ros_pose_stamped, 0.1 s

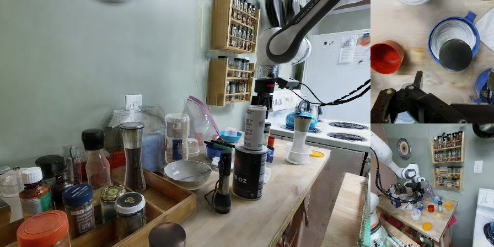R 435 -63 155, 2 0 -100, 0 100 0, 87. Camera 110 721 313, 68 -70 -22, -72 -70 2
pose: {position: {x: 0.4350, y: -0.0625, z: 0.1546}, orientation: {x: 0.002, y: 1.000, z: 0.000, w: 0.010}}
gripper: {position: 0.0874}

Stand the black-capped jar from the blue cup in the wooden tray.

pose: {position: {x: 0.4192, y: -0.0570, z: 0.1583}, orientation: {x: 0.000, y: 1.000, z: -0.001, w: 0.003}}
gripper: {position: 0.0876}
